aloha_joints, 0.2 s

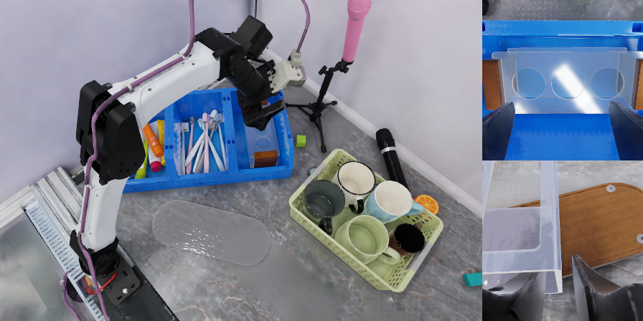R joints -48 87 17 39 -63 -27, 292 -405 64, 92 32 -23, 32 -95 -1, 24. L joints 4 124 116 -55 21 36, 504 300 138, 45 -32 -83, -59 -80 -1, 82. Camera 145 -3 767, 32 33 -89, 73 -69 0
[0.071, 2.163, 2.019, -0.962, 0.359, 0.622, 0.97, -0.829, 1.513, 0.295, 0.679, -1.097, -0.478, 0.28]

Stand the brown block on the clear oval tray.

[0.015, 2.367, 2.234, -1.133, 0.227, 0.615, 0.98, -0.853, 1.472, 0.302, 0.602, -1.121, -0.510, 0.30]
